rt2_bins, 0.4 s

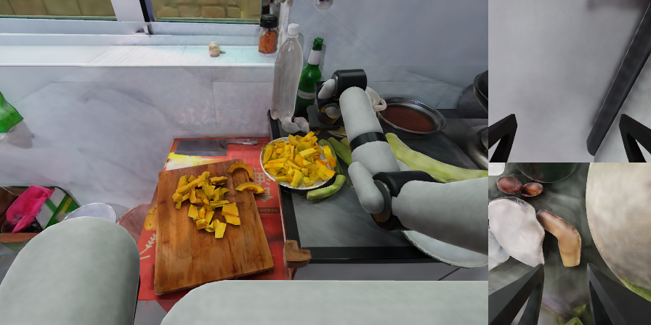R 679 -171 37, 50 0 -87, 4 -100 2, 36. L 62 380 -432, 0 0 -100, 26 -97 0, 89. Base. Camera 64 61 508, 70 0 -71, 0 -100 0

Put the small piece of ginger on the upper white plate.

0 133 127 123 126 131 129 150 128 128 128 128 128 128 3 128 128 128
